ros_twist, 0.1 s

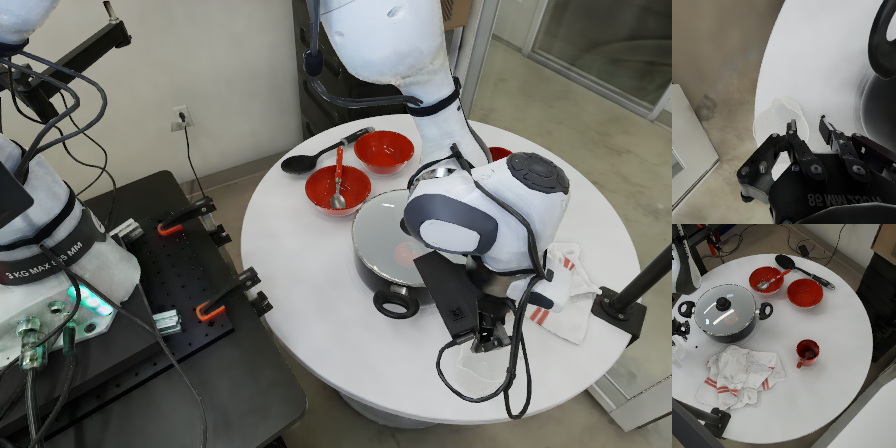R 478 -357 76, -5 -8 -100, 37 92 -9, 40. Camera 141 -474 690, 36 56 -75, 82 -56 -3

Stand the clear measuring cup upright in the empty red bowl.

twist: {linear: {x: 0.000, y: 0.000, z: 0.000}, angular: {x: 0.00, y: 0.00, z: 0.00}}
gripper: {position: 0.039}
